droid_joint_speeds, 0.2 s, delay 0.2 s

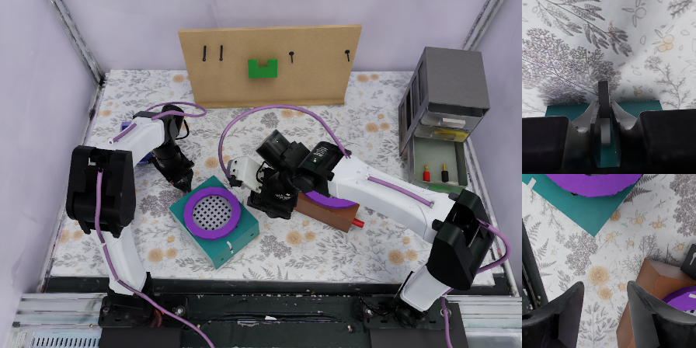R joints 53 93 79 -49 -12 -26, 207 4 164, 10 49 -87, 99 -15 4, 42. L joints -8 109 74 -54 -1 -50, 320 240 44, 3 2 -100, 67 -75 0, 10. Camera -173 12 972, 50 2 -87, 1 -100 -2

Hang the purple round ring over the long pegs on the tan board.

[0.26, 0.79, 1.11, -0.45, -0.11, -0.33, 0.51, 0.00, 0.00, 0.01, -0.01, 0.00, 0.00, 1.00]
